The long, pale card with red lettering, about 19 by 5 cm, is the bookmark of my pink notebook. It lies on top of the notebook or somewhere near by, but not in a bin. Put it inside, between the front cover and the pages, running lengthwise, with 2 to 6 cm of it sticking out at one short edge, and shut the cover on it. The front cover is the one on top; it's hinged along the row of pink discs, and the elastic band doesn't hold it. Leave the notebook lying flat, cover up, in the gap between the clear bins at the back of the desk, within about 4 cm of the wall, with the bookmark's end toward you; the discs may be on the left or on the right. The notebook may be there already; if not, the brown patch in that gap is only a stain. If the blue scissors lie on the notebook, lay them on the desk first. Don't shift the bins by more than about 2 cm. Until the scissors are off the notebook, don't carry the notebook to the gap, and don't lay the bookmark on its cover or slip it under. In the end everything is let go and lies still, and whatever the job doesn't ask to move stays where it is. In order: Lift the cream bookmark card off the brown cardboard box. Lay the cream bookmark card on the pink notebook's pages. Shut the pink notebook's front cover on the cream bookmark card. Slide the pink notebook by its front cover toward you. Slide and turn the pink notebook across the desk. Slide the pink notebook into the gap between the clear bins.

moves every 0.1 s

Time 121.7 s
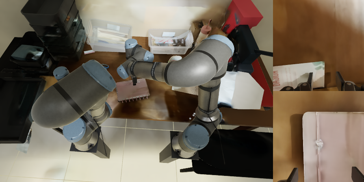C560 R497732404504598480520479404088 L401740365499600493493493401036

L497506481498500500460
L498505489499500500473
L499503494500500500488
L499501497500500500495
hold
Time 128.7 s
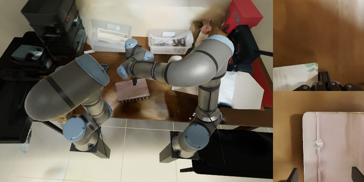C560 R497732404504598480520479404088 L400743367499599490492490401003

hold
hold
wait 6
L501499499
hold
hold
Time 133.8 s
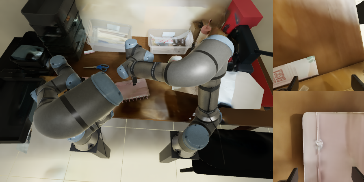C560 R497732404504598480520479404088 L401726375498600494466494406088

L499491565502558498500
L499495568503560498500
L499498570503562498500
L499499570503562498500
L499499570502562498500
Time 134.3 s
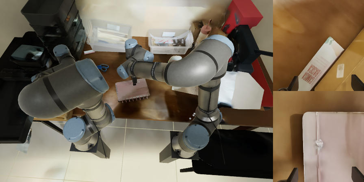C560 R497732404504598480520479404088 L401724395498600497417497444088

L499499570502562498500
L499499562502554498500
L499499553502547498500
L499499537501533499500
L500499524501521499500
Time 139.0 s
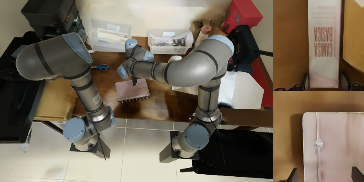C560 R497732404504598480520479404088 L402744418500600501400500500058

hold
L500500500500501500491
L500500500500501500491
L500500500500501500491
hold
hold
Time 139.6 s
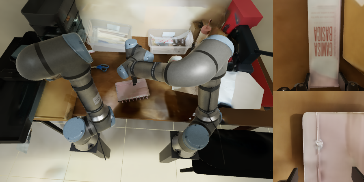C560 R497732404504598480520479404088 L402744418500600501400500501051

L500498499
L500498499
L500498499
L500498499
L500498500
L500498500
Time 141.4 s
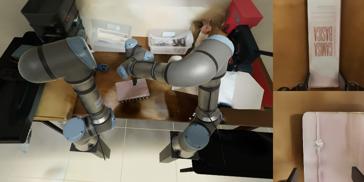C560 R497732404504598480520479404088 L412742415500600500402500478051

L516500465500457500500
L511500462500455500500
L508500460500454500500
L507500459500454500500
L506500459500453500500
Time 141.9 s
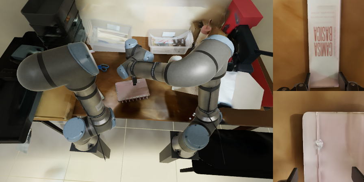C560 R497732404504598480520479404088 L415742404499600500423499437051

L506500459500453500500
L506500458500453500500
L506499459500454500500
L506498459500455500500
L505495462500458500500
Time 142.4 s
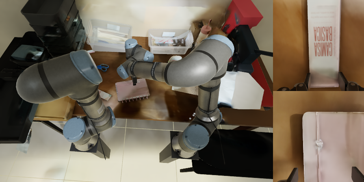C560 R497732404504598480520479404088 L417741392499600500461500408051

L504493464500460500500
L503491465500462500500
L503489466500463500500
L503489468500466500500
L503489470500468500500
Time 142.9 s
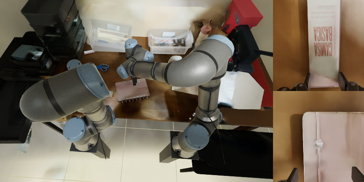C560 R497732404504598480520479404088 L417738381499600500500500400051

L502492478500477500500
L501495485500484500500
L501497491500491500500
L500499495500495499500
L500500497
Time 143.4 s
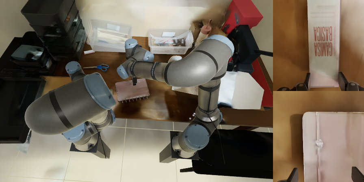C560 R497732404504598480520479404088 L417736377499600500516500401051

hold
hold
hold
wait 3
R500508501
R499516501
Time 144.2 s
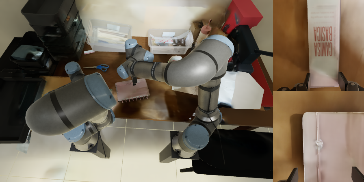C560 R497732404504598480520479404088 L417737377500600500517500402051

R499523499
R500526496
R501521493
R502515490
R502508489
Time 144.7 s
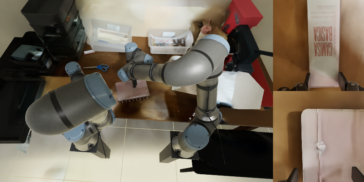C560 R497738403504598480520479404088 L417737377500600500517500401051

R502504489
R502496489
R502489490
R502483490
R503479489
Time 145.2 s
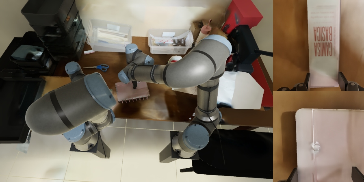C560 R498737400504598480520479404088 L417737377500600500517500401051

R503476488 L509501503
R503475488 L517501505
R502479489 L533501508
R502483491 L545501510
R501488493 L551501511
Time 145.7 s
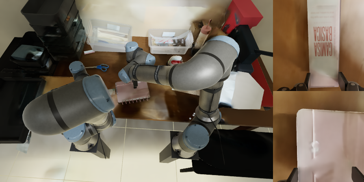C560 R499730397504598480520480404088 L424737378500600500517500401051

R501492494 L554501511
R501501496 L550501510
R500509498 L545501509
R499516503 L537500507
R498520508 L530500506
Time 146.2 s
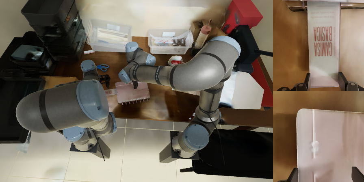C560 R499731396504598480520480404088 L438737381500600500517500401051

R505505506 L524500504
R513487504500499499500 L519500503
R525474493505486498500 L516500503
R536466483509474497500 L514500503
R544467473513461496500 L514501503
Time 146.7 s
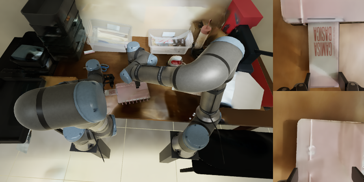C560 R504728395507598483529482406088 L444737382500600500517500401051

R548471467516453496500 L514501503
R546477463517448496500 L516501503
R543482462518445496500 L518500503
R533491460517444497500 L529500505
R525499458516443498500 L539500507
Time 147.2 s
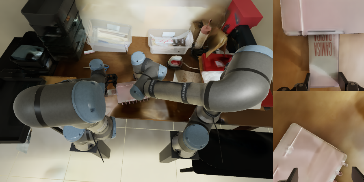C560 R516721384514599506573494432088 L449737383500600500517500401051

R516507457515442499500 L543500508
R510513455514442500500 L543501508
R505517455514442500500 L533501506
R503519454513442501500 L522501504
R502517460511450501500 L512501502
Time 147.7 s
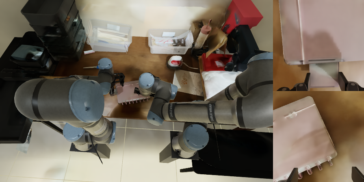C560 R519725370504596527599500485088 L460737384500600500517500401051

R501515465510457500500 L506500501
R501510476507470500500 L503500501
R500506485504481500500
R500503492502490500500
R500502496501495500500
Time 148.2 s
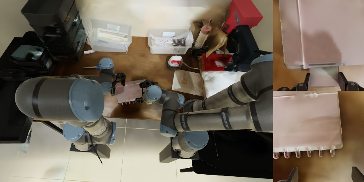C560 R519728363495594533599500515088 L462737385500600500517500401051

hold
hold
hold
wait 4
L500502499
L500504499
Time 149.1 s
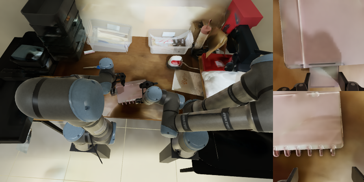C560 R519728363495594534599500517088 L461737385500600500517500401051

L500504499500500501537
L500503500500500501537
L500503500500500501537
L500502500500501500537
L503511500500499500528
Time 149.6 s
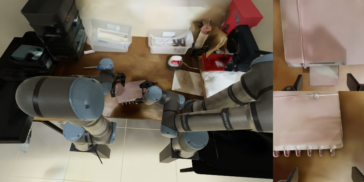C560 R519728363495594534599500516088 L461738385500600500517500401082

L504520499500498500512
L513520501
L520517503
L531511506
L539506509
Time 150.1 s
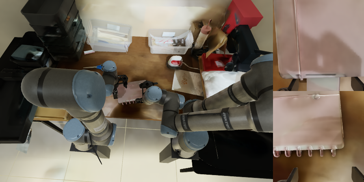C560 R519728363495594534599500516088 L465743385499600500519500402088

R500509500500499500478 L544502511
R500519500500499500478 L545500511
R500529500500498500478 L535500508
R501537499 L524500505
R501538502500498500484 L507489501501498497500
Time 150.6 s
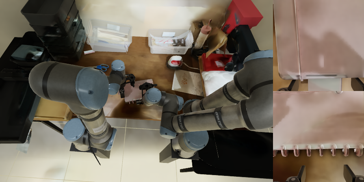C560 R518734363494594534598500518066 L476743387500600500519500402088

R500536505 L494478499501496494500
R499527512 L490465498504490486500
R498518518 L490456498507483480500
R499510524500497500500 L498463499510476477500
R500505528500496500500 L506473500512471475500
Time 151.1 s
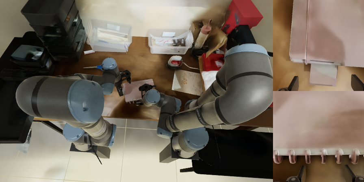C560 R518741366494594533598500519066 L475734387514599505531501405088

R506502535500488500500 L512483502513467476500
R513501542500482500500 L516490504514465477500
R519500552500474500500 L518494507514463479500
R522500561500468500500 L519497510514461482500
R521500568501463500500 L519499515514460485500
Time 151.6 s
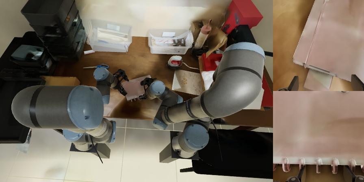C560 R522742379487594531592500539066 L479732388530591527564502423088

R519500573501461501500 L519501517514459487500
R513500576501460501500 L519501519514458489500
R508499578501459501500 L519502521514457490500
R501499578501459501500 L518502520513460492500
R496500578501459501500 L517502519512463492500
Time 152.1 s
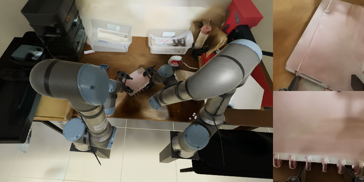C560 R526742402476594523569500573066 L485733394522583551590502457088

R489500577501459501500 L512500514509473494500
R483500576501459501500 L508500510506482496500
R480500568500463500500 L505499505503490497500
R478500560500466500500 L503499503502495499500
R483500542500476500500 L502499502
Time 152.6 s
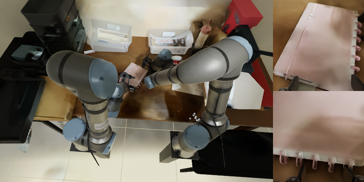C560 R521742423468594512535500594066 L487733396515579559597500475088

R488500527500484500500
R502499513500491500500
R513498504500496500500
R523490498
R529482495
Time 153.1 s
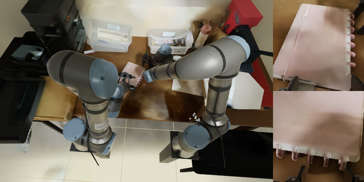C560 R522741428467594508525500597066 L488732397515579560597500476088

R530475493
R529470493
R521476495
R514483496
R508490497
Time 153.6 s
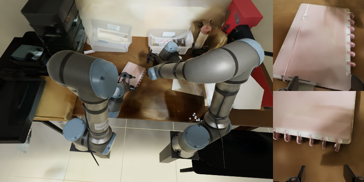C560 R529734426467594508525500597066 L488733397515579560597500476088

R504495498
R502498499
hold
hold
hold
hold
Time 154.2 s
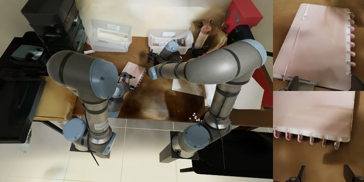C560 R530733426467594508525500597066 L488733397515579560597500476088

R510486497500506500522 L488501496500507500500
R519471494500512500522 L477501492500513500500
R538450488500522501522 L470509490500517500500
R553434483501530501522 L468516489500518500500
R568426476502535502516 L476526493500514500500
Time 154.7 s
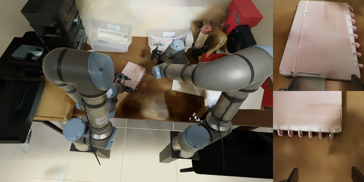C560 R537722423468594513539500592088 L481735395522579557593500464088

R578423472502538502500 L485534496500509500500
R585424468503539502500 L495530505500505499500
R589424467503540503500 L503523512
R590425465503540503500 L509515517500499500500
R591425465503540503500 L513508521500497500500
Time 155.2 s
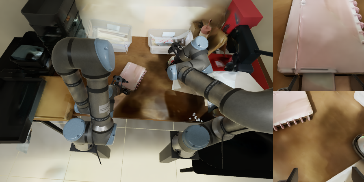C560 R562699413474593528572499569088 L480742396525579556591500459088

R591425465503539503500 L519505528500494500500
R591425464503539503500 L524503534500492500500
R581434468503534502500 L528502542500490500500
R571441473503530502500 L531501548500488500500
R549458481502521501500 L532500553500488500500
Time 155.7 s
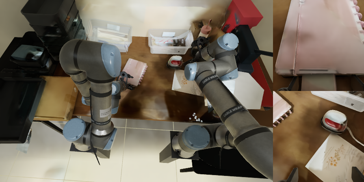C560 R587679403485591538593500538088 L487743407520579558594500467088

R531473488501514501500 L531500556500487500500
R517485494501508501500 L528500555500488500500
R508492497500504500500 L524500553500489500500
R504496500 L517500539500493500500
R502497500 L511500526500495500500
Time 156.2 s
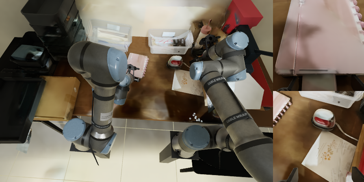C560 R593674400488591540596500529088 L495743422514579560598499478088

R501498501 L506500515
L503501507
L502501503
L501501502
hold
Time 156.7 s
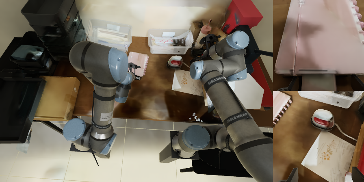C560 R593673400488591540596500529088 L496743425512579560598499480088

hold
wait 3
L502500507
L503500515500498500500
L507500531500497500500
L509500545500495500500
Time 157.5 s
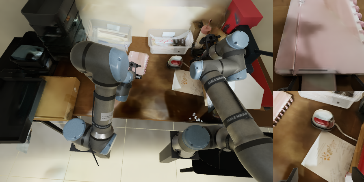C560 R593673400488591540596500529088 L497743428512579560598500481088

L511500557500494500500
L512499565500494500500
L512499569500494500500
L512499572500494500500
L511499573500494500500
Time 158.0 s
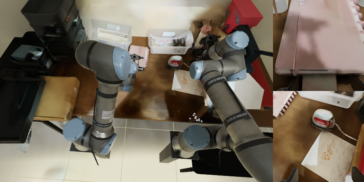C560 R593673400488591540596500529088 L501743447508579560599500487088

L510499574500494500500
L509500574500494500500
L508500574500494500500
L507500569501494500500
L506500564501495500500
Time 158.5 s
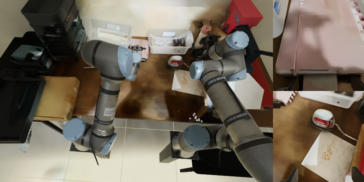C560 R593673400488591540596500529088 L505743468504579561600500493088

L504499546500496500500
L502499530
L501499517
L500500509
L499500504
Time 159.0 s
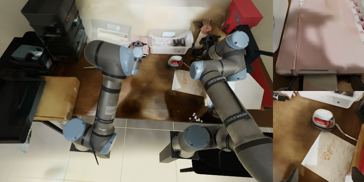C560 R593673400488591540596500529088 L506743478503579561600500496088

L499500502
hold
hold
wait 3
L500494486
L500488475
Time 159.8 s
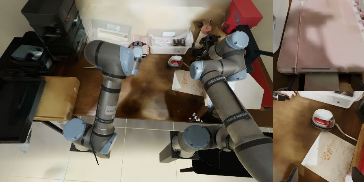C560 R593673400488591540596500529088 L506743477502579561600500496088

L501472456
L502458442
L501445433
L501435428
L501431427
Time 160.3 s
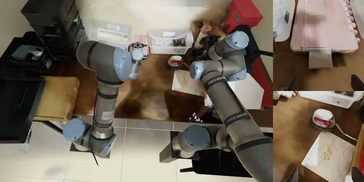C560 R593673400488591540596500529088 L505731461502579561600500496088

L501428427
L500436436
L500445445
L500462462
L500476476
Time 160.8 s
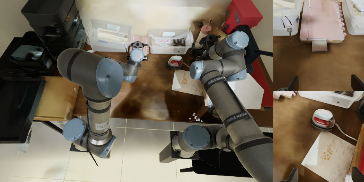C560 R593673400488591540596500529088 L505713443503579561600500496088

L501486487
L501493494
L501496497
hold
L501501502
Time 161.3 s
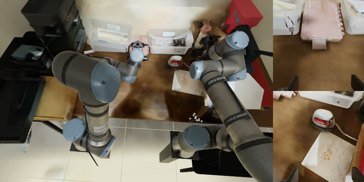C560 R593673400488591540596500529088 L505710440503579561600500496088

L500502502
L500502503
L500502503
L500502502
L500502502
hold
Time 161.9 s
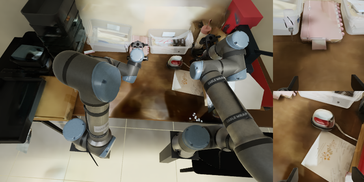C560 R593673400488591540596500529088 L505711441503579561600500496088

hold
hold
hold
hold
hold
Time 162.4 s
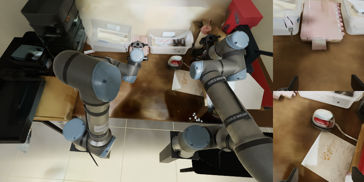C560 R593673400488591540596500529088 L505711441503579561600500496088

hold
hold
hold
hold
hold
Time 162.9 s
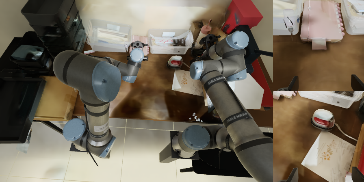C560 R593673400488591540596500529088 L505711441503579561600500496088

hold
hold
hold
hold
hold
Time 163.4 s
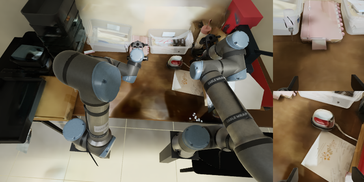C560 R593673400488591540596500529088 L505711441503579561600500496088

done
